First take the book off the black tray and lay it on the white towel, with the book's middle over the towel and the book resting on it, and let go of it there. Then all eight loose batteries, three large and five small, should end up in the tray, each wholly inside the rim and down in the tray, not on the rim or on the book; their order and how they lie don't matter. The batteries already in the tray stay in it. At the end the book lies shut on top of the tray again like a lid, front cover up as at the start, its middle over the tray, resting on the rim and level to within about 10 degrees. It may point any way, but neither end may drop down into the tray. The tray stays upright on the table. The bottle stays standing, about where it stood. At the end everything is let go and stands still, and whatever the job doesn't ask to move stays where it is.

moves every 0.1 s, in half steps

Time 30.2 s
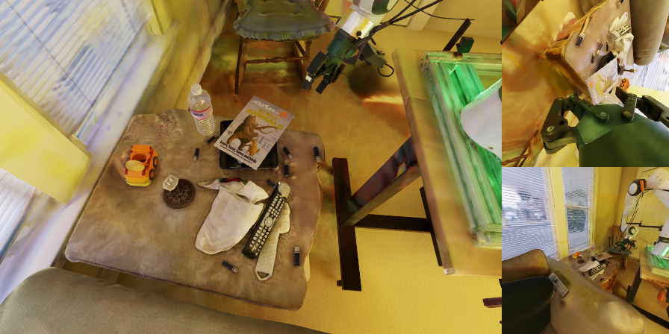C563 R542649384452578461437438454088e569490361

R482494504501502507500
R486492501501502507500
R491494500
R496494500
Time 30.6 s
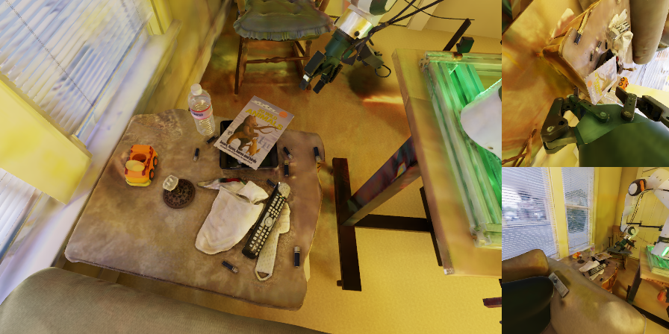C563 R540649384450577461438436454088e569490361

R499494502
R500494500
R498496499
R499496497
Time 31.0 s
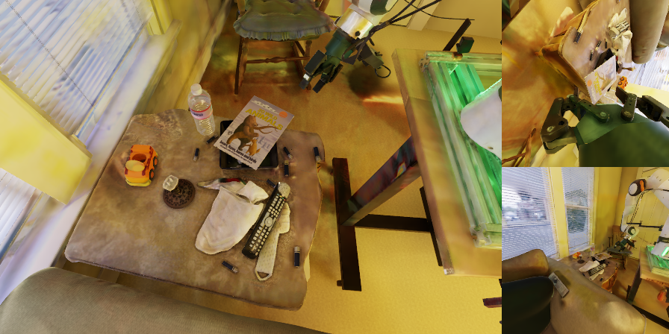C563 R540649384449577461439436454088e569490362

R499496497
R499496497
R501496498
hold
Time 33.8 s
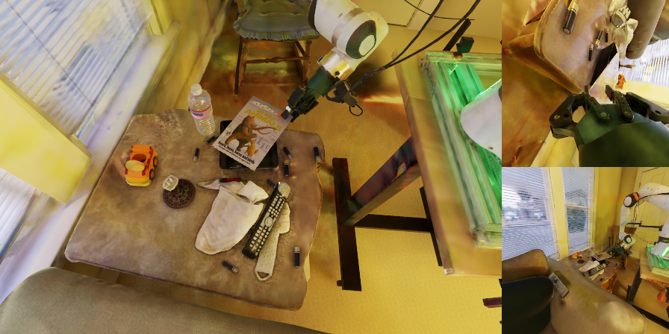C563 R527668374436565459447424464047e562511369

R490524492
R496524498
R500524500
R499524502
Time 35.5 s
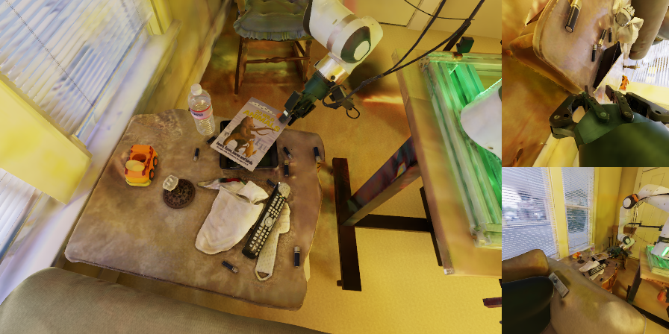C563 R526671374438566458445425463047e561514368

R500494500
R500494500
R501494498
R501496498
R501496498
R501496498
R502498496
R501490498491500511460
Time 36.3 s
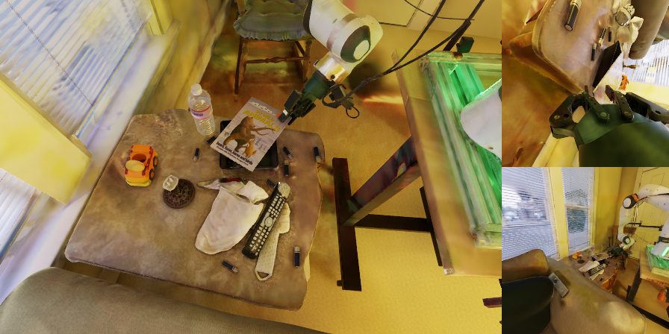C563 R526671374437566458445425463045e561514369

R498484499482500524460
R498472499476500535460
R504468502473498540467
R505464503474498543477
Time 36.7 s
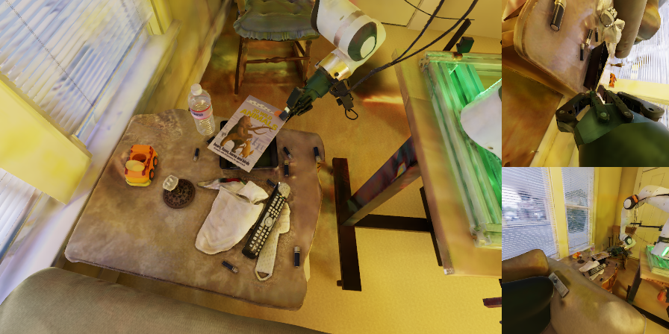C563 R524664373428551453456414473016e564515374

R505466503475496541482
R501462498477496542486
R495456493476496544488
R492438482480494537491
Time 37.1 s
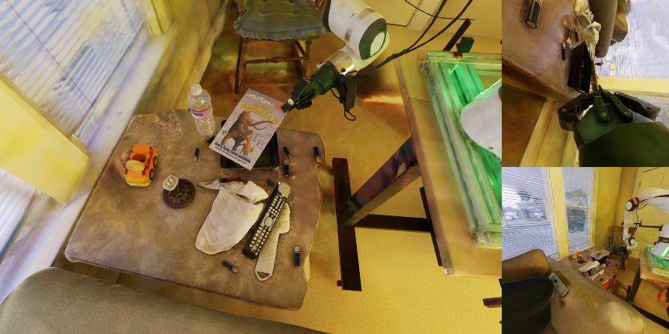C563 R524655374420530448474405485006e568518381

R490422472484494530494
R475432434491492520495
R460442398498490512495
R450456367504486505495
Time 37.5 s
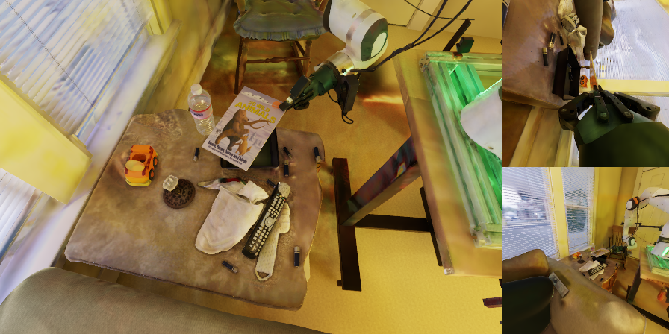C563 R520647366420520444482402490005e569516381

R447468352508486498495
R445478351513486493495e473442433
R446482354514488492495e475442429
R449482360514490492495
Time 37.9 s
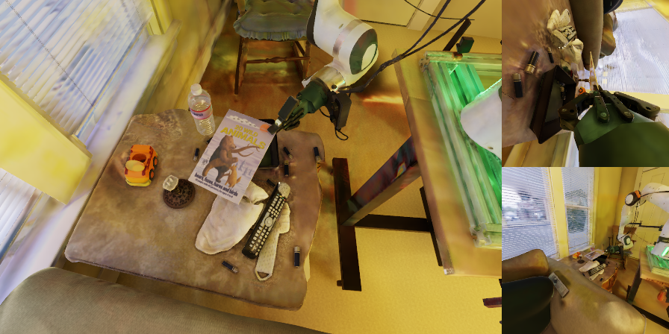C563 R512645346424524439480403487005e565510373

R450482367513490493495
R452484368513490493495
R449484369513490493495
R448496371514490492495
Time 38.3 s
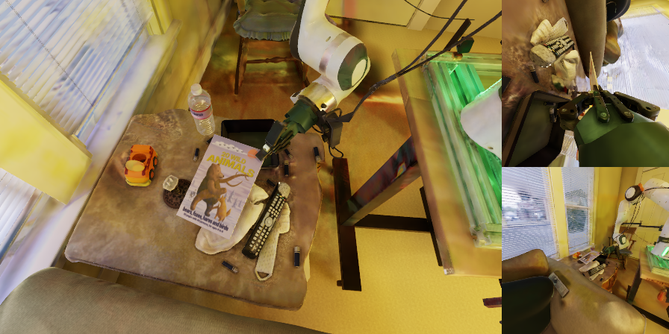C563 R504643323430532436475405480005e561504360

R449506373516490488495
R461530410517492486495
R467550443518496485495
R475554479512500491495
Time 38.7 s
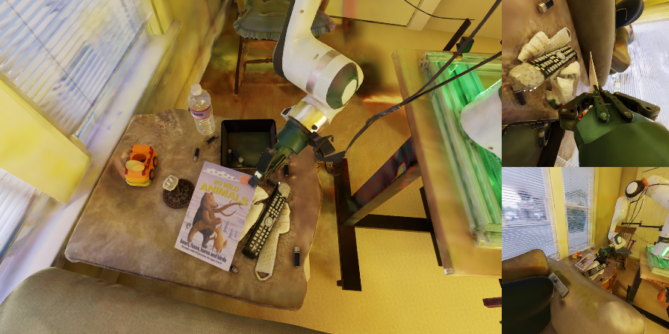C563 R500647308436542436470409471005e559502350

R479554497507502495495
R481544505
R483536506
R484528505
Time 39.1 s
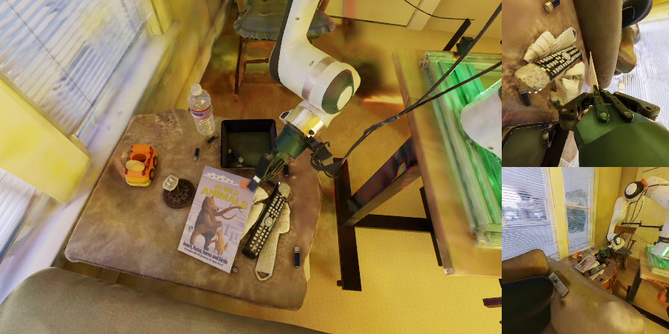C563 R500651308437545437467411469005e557504349

R481520505
R481516505
R484514505
R492512502
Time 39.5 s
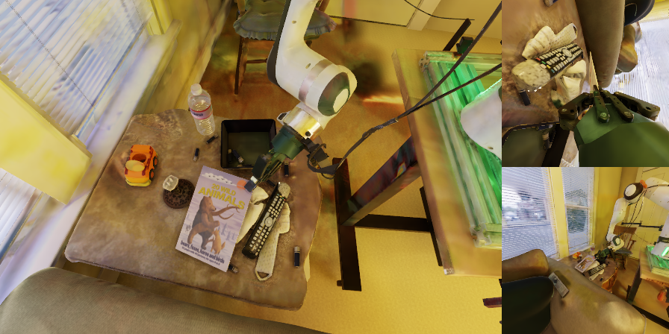C563 R498652308436545437468411469005e557506349

R497508501
hold
hold
R500494500
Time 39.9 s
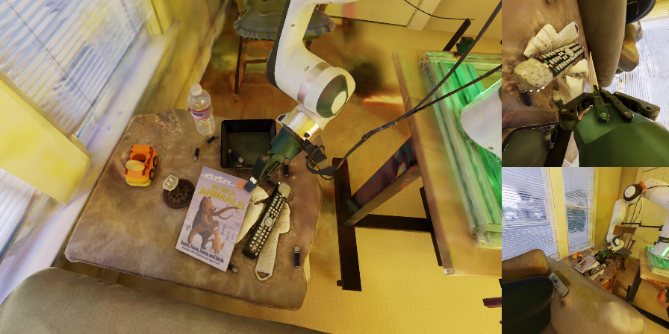C563 R498654309436545438467411469005e556507349

R499494497
R499494497
R501494498
R501494498
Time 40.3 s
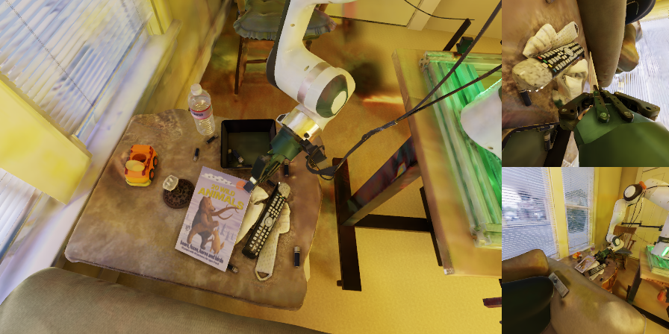C563 R497654308436545438468411469005e556507349

R501494498
R503496499
R502496501
R502496501
R502496501
R502496501
R503496499
R503496499
R503496499
R503496499
R509512505507500492514
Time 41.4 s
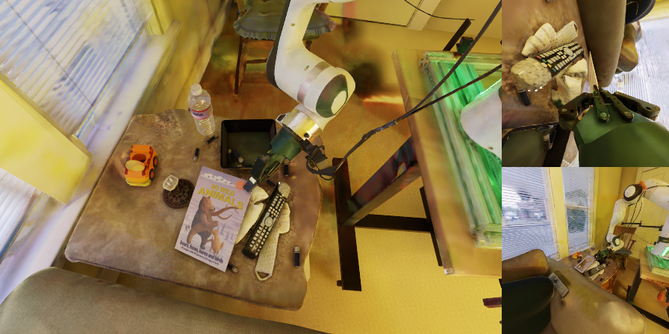C563 R497653308436545438468411469005e556507349

R515526510513500484500
R517542514522500478508
R518550512527500472500
R514560508533498466504
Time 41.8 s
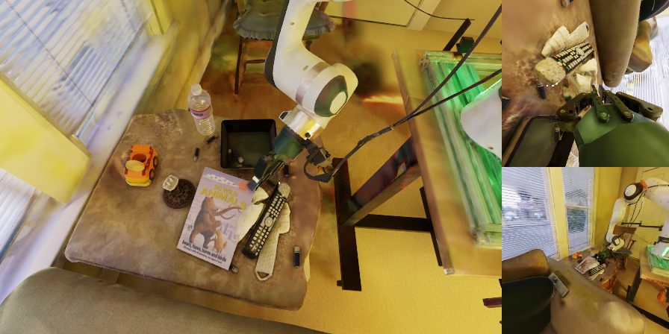C563 R500658311439554442461416462013e556506348

R509566505535498462507
R500568500533500461521
R492570498531502465513
R488554500522502476519
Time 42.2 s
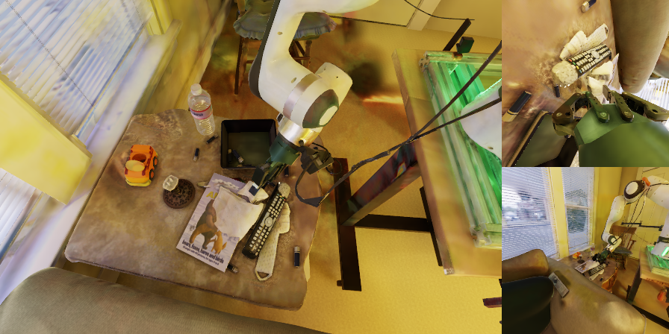C563 R503665312453575453447434447035e555505339

R487544502513502484509
R489538508507502492507
R491536513503504495500
R492534514503504495500
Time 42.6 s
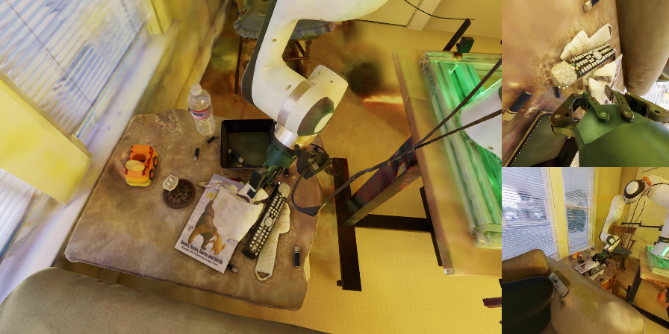C563 R502667311455578456445437445043e555506335

R492532510
R493528505
R494520499
R496512495
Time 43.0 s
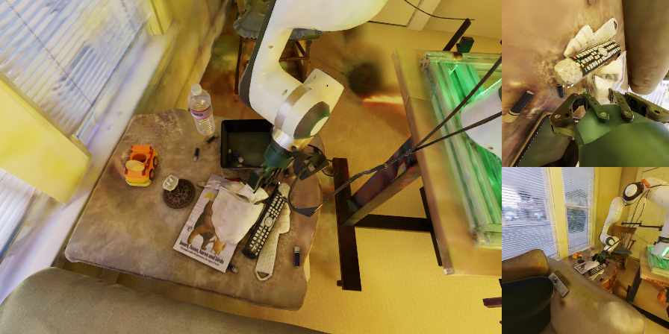C563 R502671312456579457443439445043e554509335

R497502496
R508494507
R518490517
R527486526
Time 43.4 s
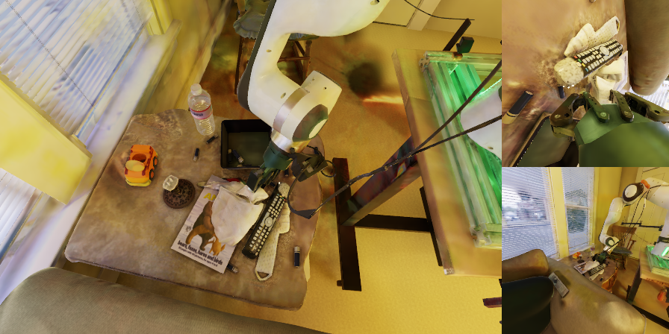C563 R501671313457580458443440445043e554510334

R535484531
R542462528
R541438525
R543400526495496504500
